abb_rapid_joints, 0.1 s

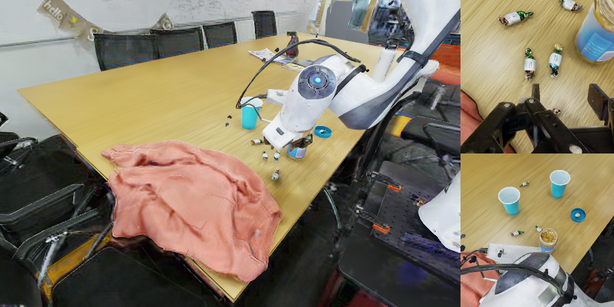R joints -23 14 45 -140 -69 132 -45, 479 91 102, 30 -48 -82, -85 -52 -1, 55. Camera 252 697 533, 46 -65 -60, -79 -61 5
MoveAbsJ [-23.3,14.5,45.1,-139.7,-69.3,132.1,-45.3], vmax, fine, tool0;
g_MoveTo 55.0;

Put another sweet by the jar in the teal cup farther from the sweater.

MoveAbsJ [-22.2,16.6,44.5,-139.5,-72.5,130.2,-42.2], vmax, fine, tool0;
g_MoveTo 53.8;
